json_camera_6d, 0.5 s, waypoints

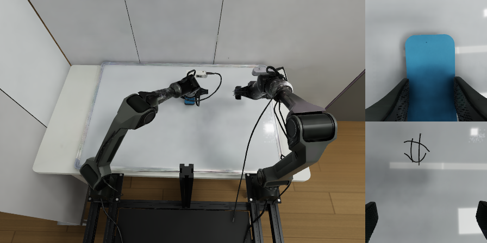R 292 -114 971, 2 8 100, 100 0 -2, 100. L 36 -137 1102, 3 5 100, 100 4 -3, 42. Camera 938, -1 -47 -88
{"right": {"position": [0.292, -0.114, 0.971], "rotation": [0.002, -0.997, 0.079, 1.000, 0.000, -0.021], "gripper": 0.100}, "left": {"position": [0.036, -0.137, 1.102], "rotation": [0.045, -0.998, 0.047, 0.999, 0.043, -0.029], "gripper": 0.042}}

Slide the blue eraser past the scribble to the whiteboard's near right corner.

{"right": {"position": [0.288, -0.126, 0.988], "rotation": [-0.003, -0.993, 0.118, 1.000, -0.005, -0.013], "gripper": 0.100}, "left": {"position": [0.055, -0.131, 1.103], "rotation": [0.018, -0.997, 0.075, 1.000, 0.018, 0.001], "gripper": 0.000}}
